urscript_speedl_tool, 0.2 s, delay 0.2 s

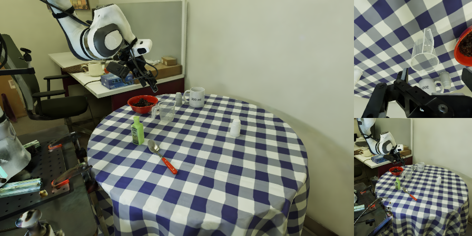R -117 288 804, 33 91 27, -63 0 78, 88. Camera 468, 0 47 88, 100 0 0

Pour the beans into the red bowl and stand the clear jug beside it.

halt
